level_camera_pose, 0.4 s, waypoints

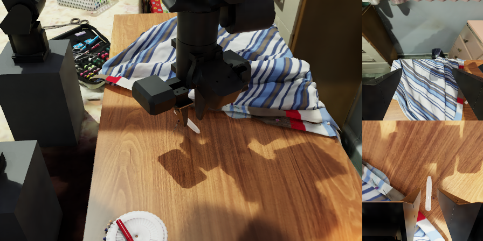R 19 384 460, -2 100 -1, -82 -3 -57, 27. L 32 117 709, 78 62 4, 6 -2 -100, 86. Camera 406, 0 65 76, 100 -1 0
R505596365498600499418497443027 L508529427578562504506498400086

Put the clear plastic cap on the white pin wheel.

R505598365497600499418497443000
